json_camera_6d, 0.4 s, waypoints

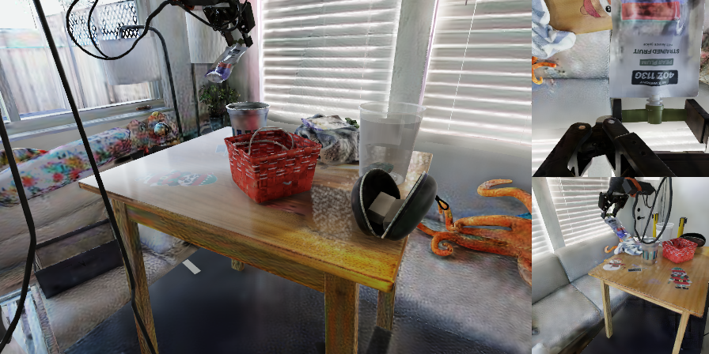R -68 -349 814, 31 61 73, -78 -28 56, 61. Camera 248, -2 -92 -39
{"arm": {"position": [-0.068, -0.349, 0.814], "rotation": [-0.544, 0.742, -0.392, -0.781, -0.277, 0.560], "gripper": 0.061}}

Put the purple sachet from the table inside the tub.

{"arm": {"position": [0.055, -0.330, 0.677], "rotation": [-0.351, 0.927, -0.134, -0.804, -0.225, 0.550], "gripper": 0.021}}
